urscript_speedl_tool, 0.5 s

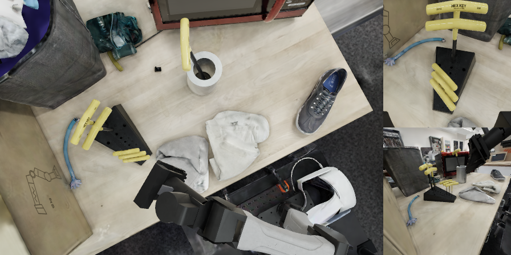R -92 721 -92, -70 59 40, 50 0 87, 40. Camera 896, 0 100 4, 100 0 0

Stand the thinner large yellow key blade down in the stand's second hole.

speedl(in_tool([-0.001, -0.002, 0.003, 0.01, 0.00, 0.00]), a=5)
rq_move(116)
